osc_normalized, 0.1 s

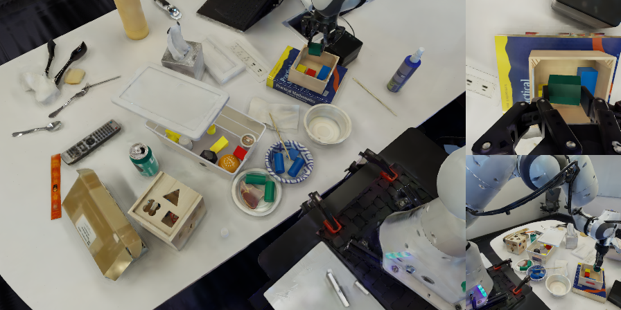R 583 -311 152, -1 1 -100, -92 -39 0, 42. Camera 151 400 896, 35 -28 -89, -63 -78 0

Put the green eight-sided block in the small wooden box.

[0.000, 0.003, -0.049, 0.000, 0.000, 0.000, 0.95]
